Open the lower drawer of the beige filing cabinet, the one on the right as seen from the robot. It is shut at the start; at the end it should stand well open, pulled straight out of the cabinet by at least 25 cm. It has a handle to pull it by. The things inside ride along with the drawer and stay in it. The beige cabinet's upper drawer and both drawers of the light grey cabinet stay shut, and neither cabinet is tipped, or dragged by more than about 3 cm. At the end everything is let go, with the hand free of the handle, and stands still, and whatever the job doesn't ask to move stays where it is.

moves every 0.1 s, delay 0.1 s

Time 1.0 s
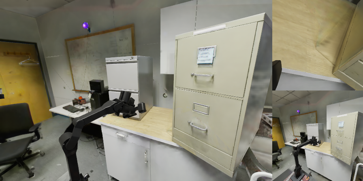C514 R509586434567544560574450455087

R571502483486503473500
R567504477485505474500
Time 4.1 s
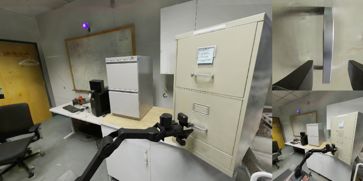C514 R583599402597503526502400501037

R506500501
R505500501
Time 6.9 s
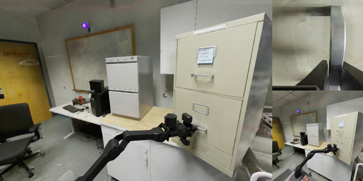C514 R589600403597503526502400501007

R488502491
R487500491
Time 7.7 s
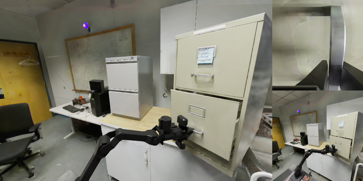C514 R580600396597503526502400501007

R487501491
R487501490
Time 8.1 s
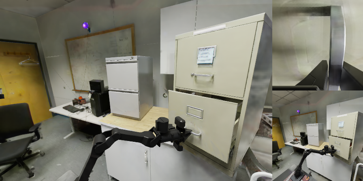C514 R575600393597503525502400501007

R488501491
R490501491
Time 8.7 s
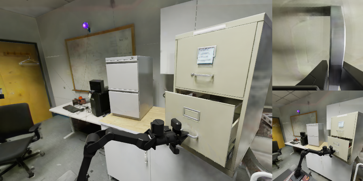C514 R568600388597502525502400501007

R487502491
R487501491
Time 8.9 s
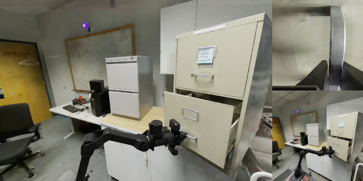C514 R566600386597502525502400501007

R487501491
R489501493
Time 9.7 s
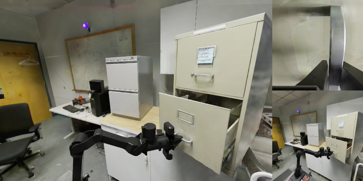C514 R556600379597502525502400501007

R487502491
R489501492
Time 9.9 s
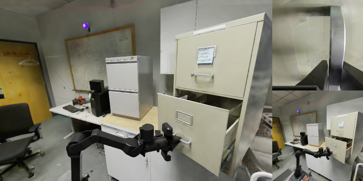C514 R554600377597502525502400501007

R489501492
R488501492
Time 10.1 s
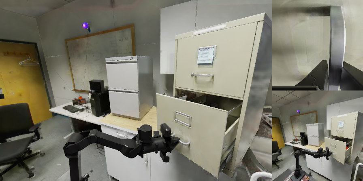C514 R552600376597502525502400501007

R486501491
R487501491
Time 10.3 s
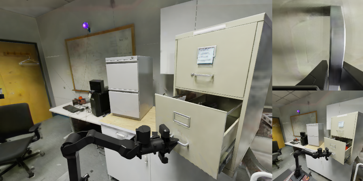C514 R550600374597502525502400501007

R487501491
R487501491
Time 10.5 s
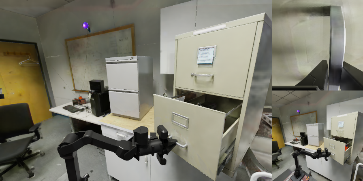C514 R547600372597502525502400501007

R487501491
R489502493
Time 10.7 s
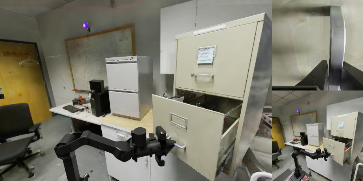C514 R545600370597502525502400501007

R490501493
R490501493
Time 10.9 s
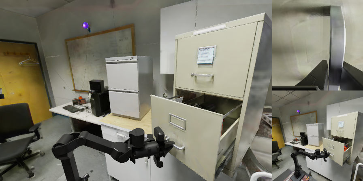C514 R543600369597502525502400501007

R491501494
R492500495
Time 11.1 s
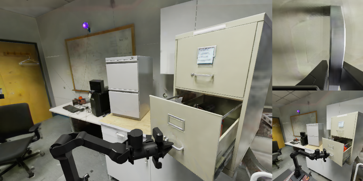C514 R541600368597502525502400501007

R492500495
R493501496
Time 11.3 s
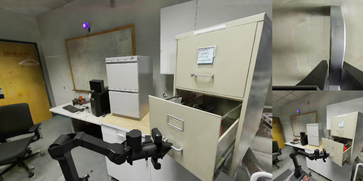C514 R540600367597502525502400501007

R494501496
R494501497
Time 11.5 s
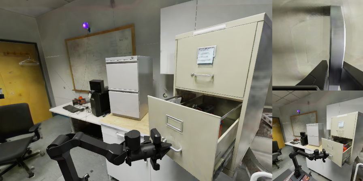C514 R538600366597502525502400501007

R494501497
R495501497
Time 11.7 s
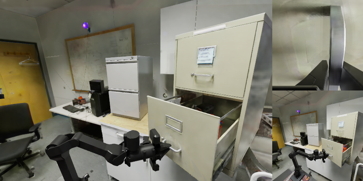C514 R537600365597502525502400501007

R496501498
R496501497
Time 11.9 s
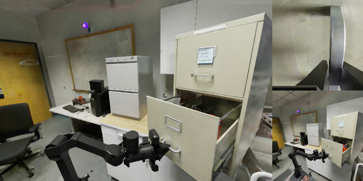C514 R537600364597502525502400501007

R495501498
R495500497
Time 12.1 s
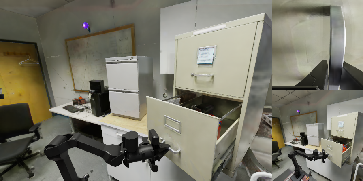C514 R536600364597502525502400501007

R496501497
R496501497
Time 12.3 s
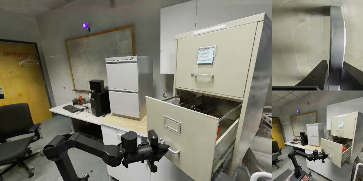C514 R535600363597502525502400501007

R495501498
R495501498
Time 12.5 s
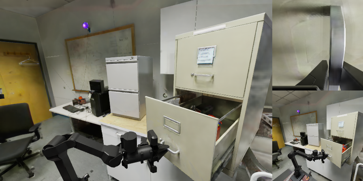C514 R535600363597502525502400501007

R496501497
R497501498
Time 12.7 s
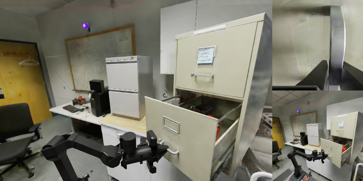C514 R534600362597502525502400501007

R498501499
hold
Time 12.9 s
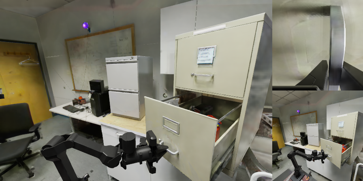C514 R534600362597502525502400501007

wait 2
R499500500500500500519
R499500500500500500519
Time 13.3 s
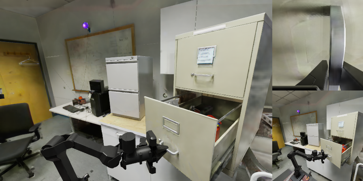C514 R533600362597502525502400501008

R499500500500500500518
hold
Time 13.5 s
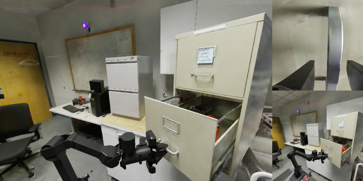C514 R533600362597501525501400501028

hold
hold
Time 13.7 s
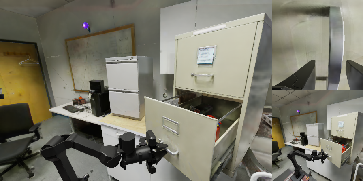C514 R533600362597502525502400501027

hold
R494500499500500500534
R488500497500500500534
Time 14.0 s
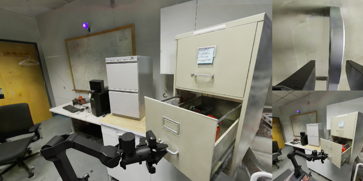C514 R533600362597502525502400501033

R485500496500500500521
R489500497
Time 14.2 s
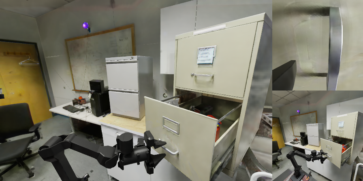C514 R530600362597502525502400501061

R483492496500500500516
R475483494500500500518
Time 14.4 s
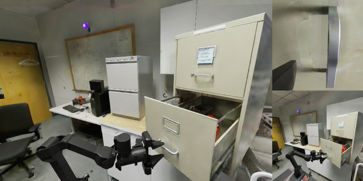C514 R528599361597502525502400500065

R472479493500500500517
R475480493500500500506
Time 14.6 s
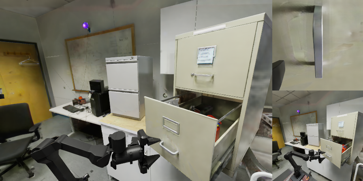C514 R522596359597502525502400500081

R486487496500500500505
R495495498
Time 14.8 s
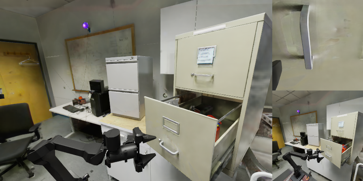C514 R518592358597502525502400500087

hold
hold
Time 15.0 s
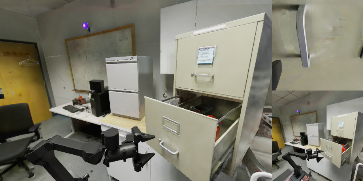C514 R517592358597502526502400500087

hold
hold
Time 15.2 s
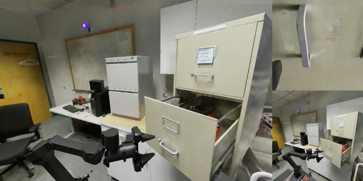C514 R517592358597502526502400500087

hold
hold
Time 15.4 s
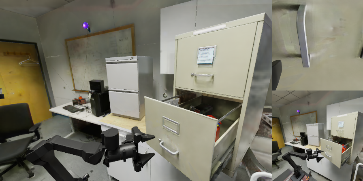C514 R517592358597502526502400500087

hold
hold
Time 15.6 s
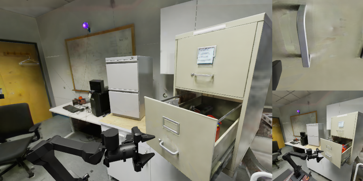C514 R517592358597502526502400500087

hold
hold
